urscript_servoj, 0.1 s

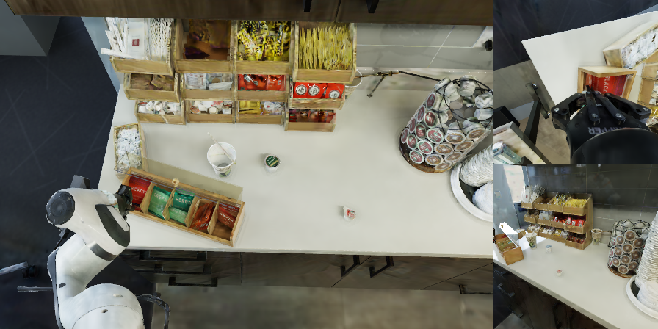R joints 98 35 -53 -107 11 139 147, 473 489 72, 35 -7 -93, 91 -20 36, 3. Camera 126 120 1112, 45 4 -89, 10 -100 1
servoj([1.7180, 0.6115, -0.9316, -1.8639, 0.1845, 2.4197, 2.5705])
rq_move(248)

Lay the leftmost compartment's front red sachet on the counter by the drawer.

servoj([1.7129, 0.6226, -0.9300, -1.8500, 0.1886, 2.4078, 2.5696])
rq_move(255)
